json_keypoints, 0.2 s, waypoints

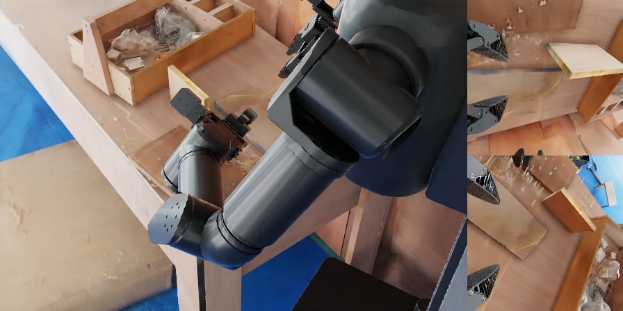R 380 -327 150, 54 18 -82, 30 -96 -2, 92. L 385 -147 84, 26 -77 -58, -36 -64 68, 55. Camera -168 754 1037, 38 -60 -70, -84 -54 0
{"right": {"points": [314.6, -349.2, 248.6, 362.9, -273.8, 150.9, 396.1, -381.2, 149.1]}, "left": {"points": [353.0, -54.6, 153.8, 371.2, -170.7, 109.2, 398.2, -122.8, 58.4]}}

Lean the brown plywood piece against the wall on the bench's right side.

{"left": {"points": [331.5, -42.4, 144.9, 341.9, -161.9, 106.8, 368.4, -117.4, 50.7]}}
